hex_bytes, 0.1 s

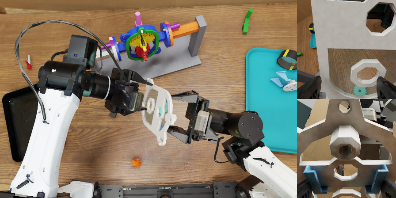R 26 583 168, -97 -21 13, 21 -46 86, 74. L -24 596 216, 86 52 0, -24 40 -88, 61. Camera 908, -2 94 33, 100 2 0

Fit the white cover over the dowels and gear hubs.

8008008008008008005747FD7FC7A180C7F880B583
